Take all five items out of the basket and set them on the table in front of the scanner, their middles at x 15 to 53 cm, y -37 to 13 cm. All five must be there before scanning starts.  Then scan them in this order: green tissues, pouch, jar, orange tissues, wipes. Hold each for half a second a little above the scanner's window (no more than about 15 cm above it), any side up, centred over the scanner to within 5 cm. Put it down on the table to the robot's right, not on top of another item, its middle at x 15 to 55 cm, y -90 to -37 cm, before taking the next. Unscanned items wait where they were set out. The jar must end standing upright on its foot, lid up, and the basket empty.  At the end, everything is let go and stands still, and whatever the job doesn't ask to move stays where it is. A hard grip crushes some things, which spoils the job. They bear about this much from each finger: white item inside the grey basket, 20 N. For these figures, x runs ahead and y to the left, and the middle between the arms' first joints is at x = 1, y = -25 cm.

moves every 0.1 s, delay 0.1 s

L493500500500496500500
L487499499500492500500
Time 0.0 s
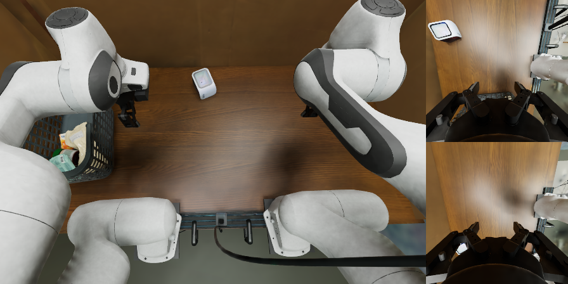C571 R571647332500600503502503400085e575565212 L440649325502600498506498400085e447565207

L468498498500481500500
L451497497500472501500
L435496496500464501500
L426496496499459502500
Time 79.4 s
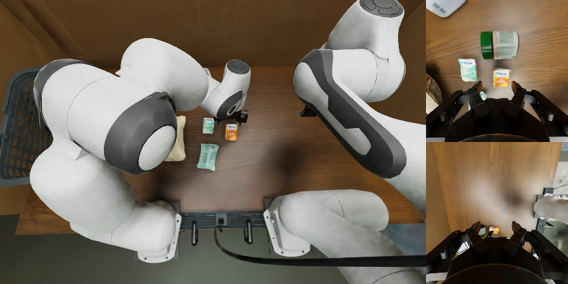C571 R570647332500600503506503400078e576564213 L516706341499599490600501493072e461566279

R442549513498469502500 L425422476505497499500
R434557515497466502500 L426424475505497499500
R431561515496464502500 L428425475505497499500
R431561516496463502500 L429427476505497499500
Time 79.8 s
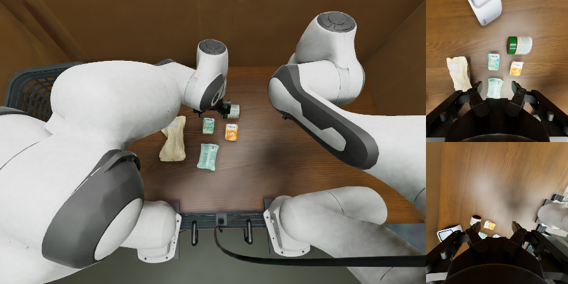C571 R555659335499600502535502406078e578561222 L497683339498600492600501497072e454557253

R431561517495463503500 L429430477505497498500
R431560518495463503500 L429435477505497497500
R430559520495463503500 L426442478505498497500
R429559521496463502500 L423449478505498497500
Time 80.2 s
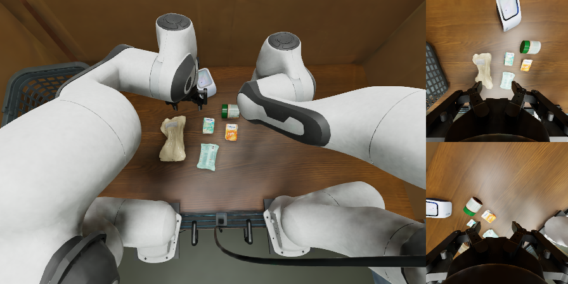C571 R536675337498600498568500426078e575557241 L476661336498600496600502502072e449557230

R428560522496463502500 L418458479505499498500
R427561521495463503500 L415466480504501498500
R429560521495464503500 L413476481502502499500
R431559522495465503500 L412483483501503499500
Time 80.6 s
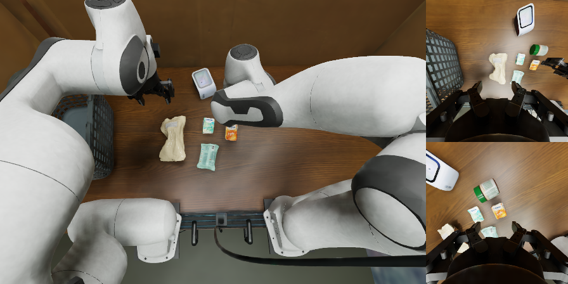C571 R519688340499600495588499453078e567557260 L454647333499600499600501506072e448561216

R440553520496470502500 L412491485501503499500
R448547519497474502500 L413494488501503499500
R462536517498481501500 L413497489500503499500
R472526515499486501500 L413497491500504499500
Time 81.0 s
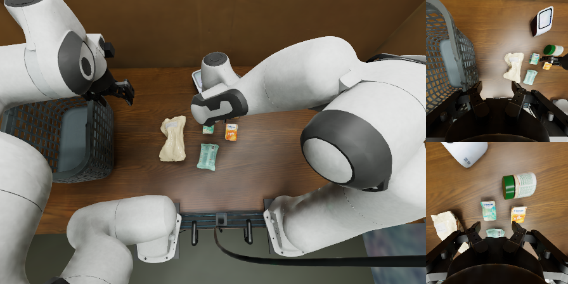C571 R500703344499599490599499485078e555564279 L422642329499600500600501507072e448562213

R483517512500492501500 L415499494500504498500
R489510509501495501500 L417500497500504498500
R493507507501497501500 L427501500500504499500
R495505505 L437502502500504500500
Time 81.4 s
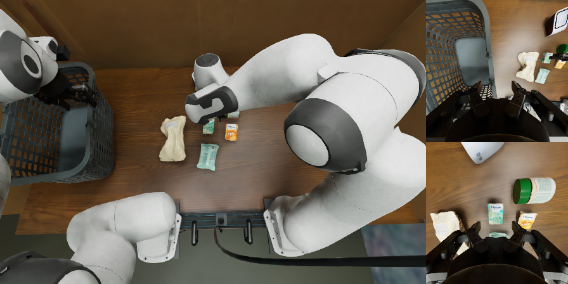C571 R496708346500599488600500493078e552568285 L396641326500600500600500507072e447560217

R496505504 L455502505500504500500
R496505504 L469502507500504500500
R496505504 L483503507501504500500
R497505503 L491503506501504500500
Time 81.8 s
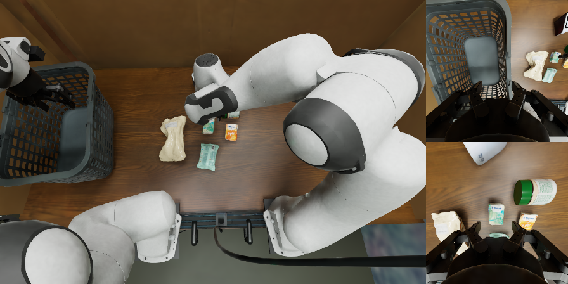C571 R495708347499599489600500494078e551568285 L383641325500600499600500507072e444558224

R498503502 L495502504502504500500
L497502503502503500500
L498502502502503500500
L498502502502503500500
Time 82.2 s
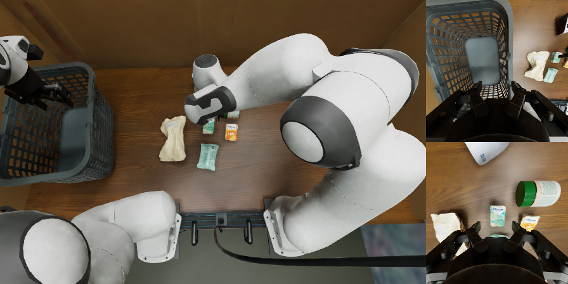C571 R494709347499599489600500495078e551569286 L382641326500600498600500506072e443558226

L498502502502503500500
L499502502
L500502501
L502502501
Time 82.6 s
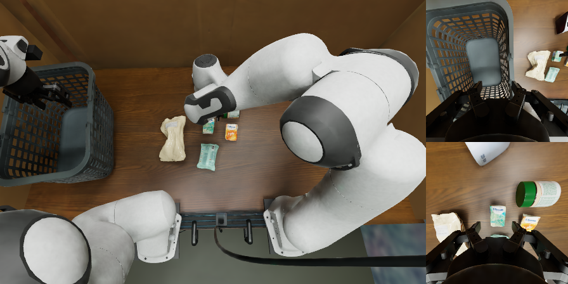C571 R494709348499599489600500495078e551569286 L380641326500600499600501504072e443558226

L503502501
L504502501
L504502500
L504501500
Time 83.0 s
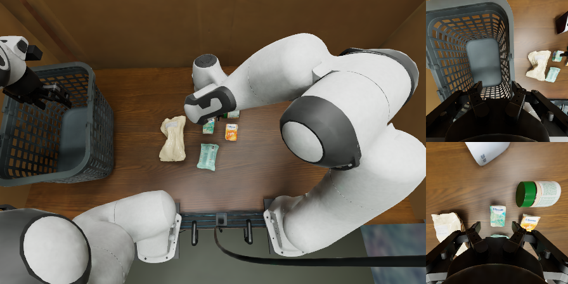C571 R494709348499599489600500495078e551569286 L380641326499600499600501503072e443558226

L503500500
L502499500
hold
hold
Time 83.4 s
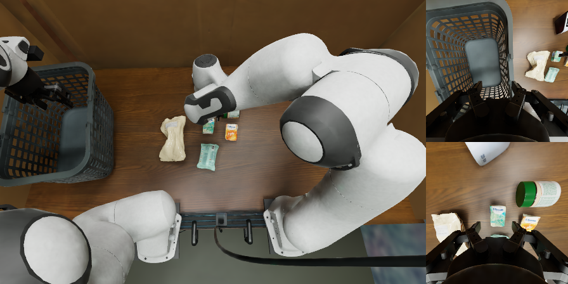C571 R494709348499599489600501495078e551569286 L381641327500600500600500504072e443558226

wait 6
R501500498
R501500498
R502500498
R501500499
hold
hold
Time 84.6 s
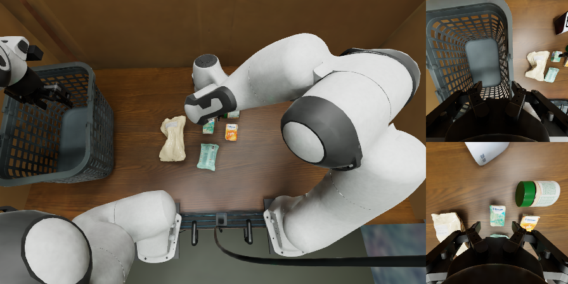C571 R494709347499599489600500495078e551569286 L381641326500600500600500504072e444558226

R500507500
R500514499
R500527498500499500500
R499539499
R497547500
R496551500
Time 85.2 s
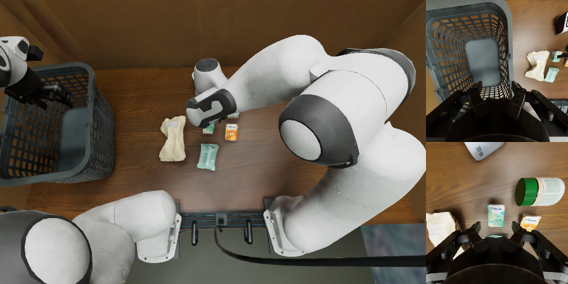C571 R495713346500599489600500496078e550570288 L381641326500600500600500504072e444558226

R496544502
R495535504
R495523506
R495514508
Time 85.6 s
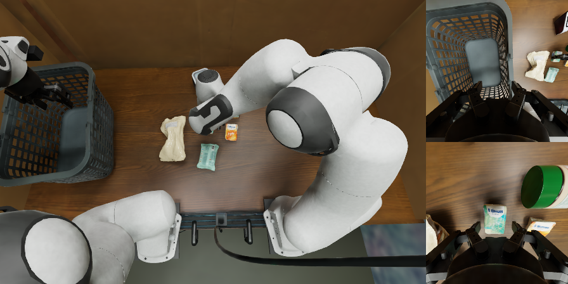C571 R496724344499599488600500497078e547575293 L381641326500600500600500504072e444558226

R494509509502501500460
R494507510502501500460
R495508509502501500460
R495508509501502500469
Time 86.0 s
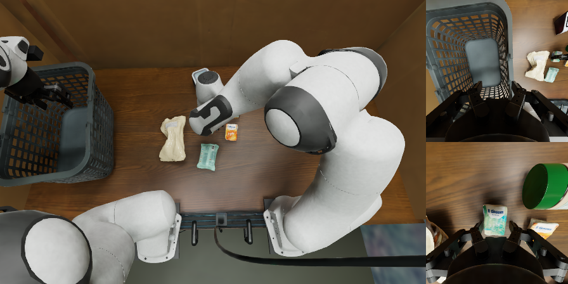C571 R496725344499599488600500497060e547575294 L381641326500600500600500504072e444558226

R496508507501502499479
R497508505500501499487
R498508502500500499488
R499508501500500499488
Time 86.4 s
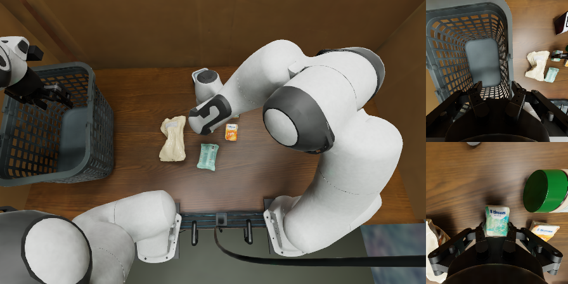C571 R495725346499599490600501496046e546576294 L381641326500600500600500504072e444558226

R499508500
R499508500
R499508500
R500508500
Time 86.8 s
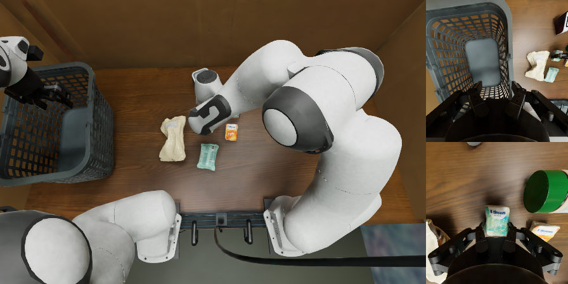C571 R494725346499599490600500496046e546576294 L381641326500600500600500504072e444558226

R500508500
R500508500
R500508500
R500508500
R500508500
R500508500
R500508500
R500508500
R499498501
R499489502
R499464507501500500490
R500439511
R501418524502500499490
R502406535502499499490
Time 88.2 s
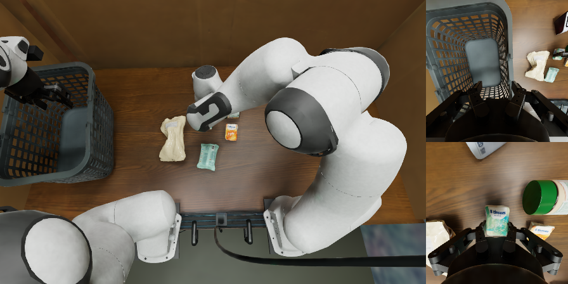C571 R493721348499600491600501496046e547575293 L381641326500600500600500504072e444558226

R501417553504498499490
R501434566505497499490
R501461577505497499490
R500481582504496498490
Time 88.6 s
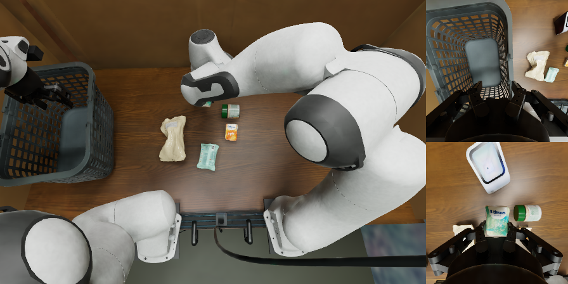C571 R492694367498600500600502496046e552569287 L381641326500600500600500504072e444558226

R497496576503496498490
R494504568501496498490
R493506550500497499490
R493503535499497499490
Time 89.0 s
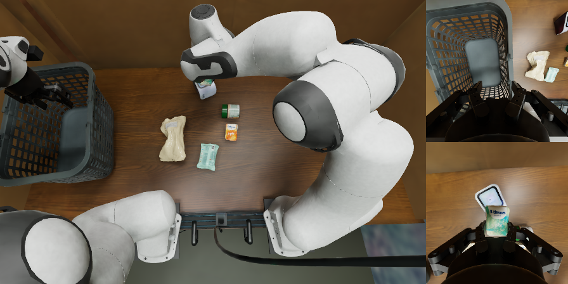C571 R492690389499600506600501497046e551574295 L381641326500600500600500504072e444558226

R495500519498497499490
R497497509498497499490
R499495503498497499490
R500495499497497499490
